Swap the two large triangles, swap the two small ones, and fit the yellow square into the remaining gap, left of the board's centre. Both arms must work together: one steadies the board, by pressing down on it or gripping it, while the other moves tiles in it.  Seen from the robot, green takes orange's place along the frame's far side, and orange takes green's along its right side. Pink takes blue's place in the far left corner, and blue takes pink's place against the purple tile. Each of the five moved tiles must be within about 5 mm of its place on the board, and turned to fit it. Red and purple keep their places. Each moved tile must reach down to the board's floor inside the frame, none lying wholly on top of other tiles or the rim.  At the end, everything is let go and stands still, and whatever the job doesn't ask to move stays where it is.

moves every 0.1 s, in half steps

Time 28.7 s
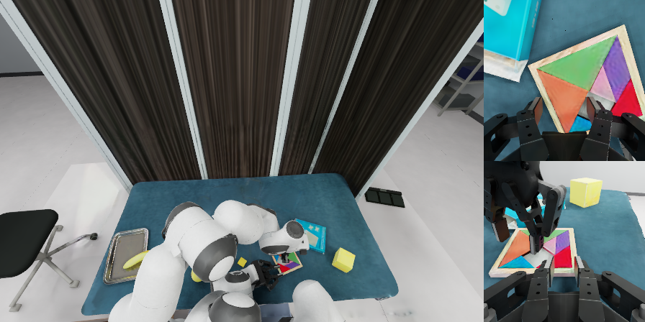C546 R545764324587538530533499406026e495634249 L552765346501599512497512401055e475624305

R464556498497496512500 L510506508
R464556498497496512500 L506506504
R464556498497496512500 L504506502
R464556498497498512500 L502506502
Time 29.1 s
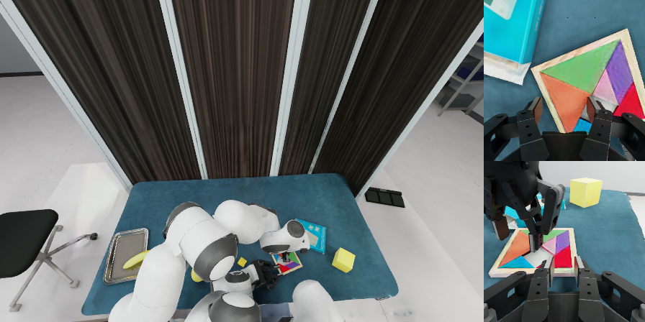C546 R545764324587538530533499406026e495634249 L553765347501599512497512401055e475625305

R464556498497496512500 L502506502
R464556498497496512500 L502506502
R464556498497496512500 L502506502
R464556498497496512500 L502506502
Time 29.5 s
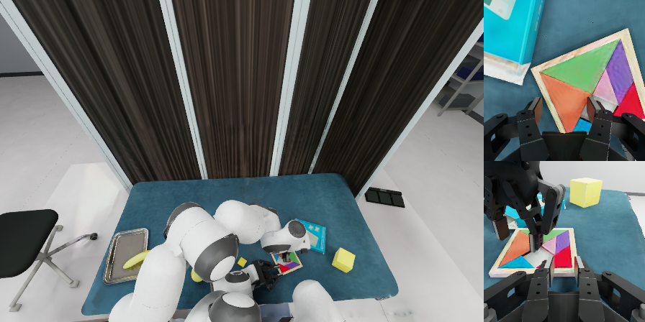C546 R545764324587538531533499406026e495634249 L553765347500599512497512401055e475625305

R464556498497496512500 L502506502
R464556498497496512500 L502510502
R464556498497498512500 L502512502
R464556498497496512500 L502512502
R464556498497496512500 L502512502
R464556498497496512500 L502506502492502502500
R464556498497496512500 L500500504486502503500
R464556498497496512500 L500500504480500505500
R464556498497498512500 L500498504474500505500
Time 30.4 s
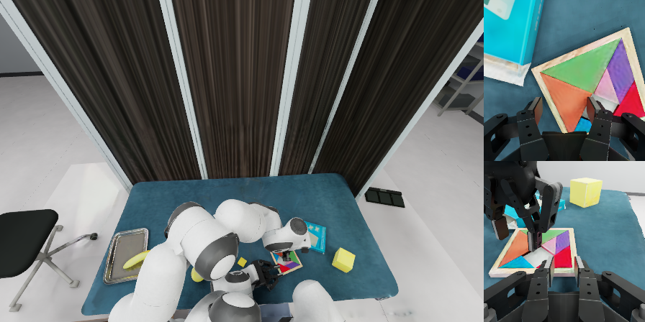C546 R545764324587538531533499406026e495634249 L553765347497600508496508400055e475626306

R464556498497496512500 L502498500472498505500
R464556498497496512500 L504496496472500503500
R464556498497496512500 L506494494472500503500
R464556498497496512500 L508492490470500503500
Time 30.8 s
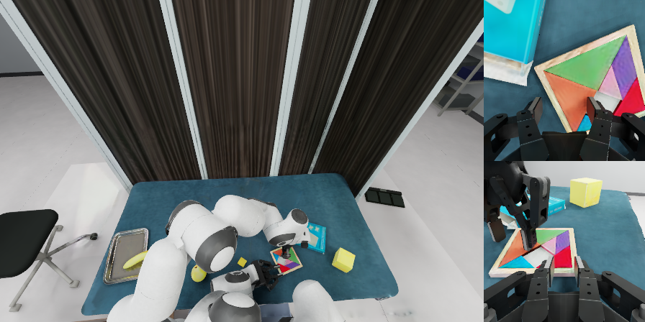C546 R545764324587538531533499406026e495634249 L552766349492600498496497400055e474629310

R464556498497496512500 L508490490470498505500
R464556498497498512500 L508488490470498503500
R464556498497498512500 L510488490470498503500
R464556498497496512500 L510488490470498503500
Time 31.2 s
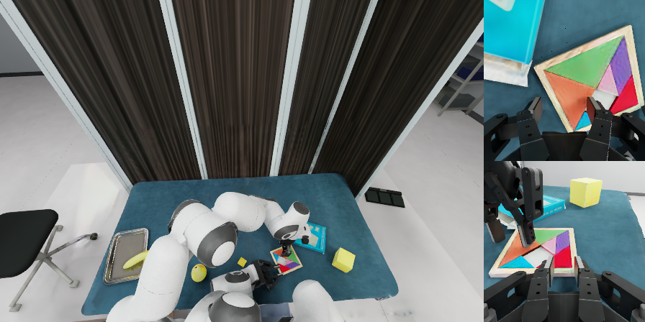C546 R545764324587538530533499406026e495634249 L552765349488598487497486401055e474632314

R464556498497496512500 L511490488476500499500
R464556498497496512500 L513490489482500497500
R464556498497496512500 L511490486488500495500
R464556498497496512500 L509488484490500496500
